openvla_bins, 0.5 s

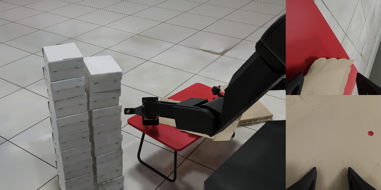R 305 90 1578, -68 71 16, -30 -47 83, 41. L 31 73 1556, -1 10 99, -2 -99 10, 69. Camera 871, -1 -87 -49

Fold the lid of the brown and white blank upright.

128 128 128 128 128 128 103 125 127 141 126 127 127 178
